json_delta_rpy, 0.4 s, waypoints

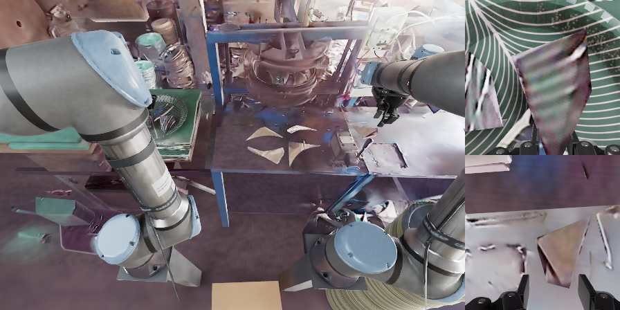R 564 -615 72, -1 0 -100, 100 -6 -1, 52. L 543 417 135, 0 0 -100, 2 100 0, 28. Camera -130 -6 760, 58 5 -81, 4 -100 -3

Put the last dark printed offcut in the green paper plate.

{"right": {"position": {"x": 0.1, "y": 0.0, "z": 0.2}, "grip": 0.60}, "left": {"position": {"x": 0.2, "y": -0.3, "z": -17.4}, "grip": 0.00}}
